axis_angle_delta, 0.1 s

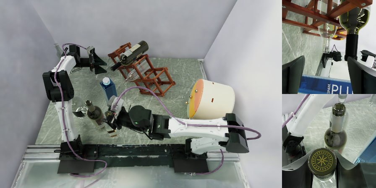R 110 128 277, 34 93 -15, 94 -35 -1, 27. L 485 196 175, 19 -97 -17, -8 -18 98, 74. Camera -126 -3 854, 52 -4 -85, -1 -100 4

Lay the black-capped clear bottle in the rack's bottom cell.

right position: 2.8 -1.5 1.2; rotation: -0.68 -0.32 -0.66 11.6; gripper: 0.0
left position: 0.0 0.0 0.0; gripper: 7.4
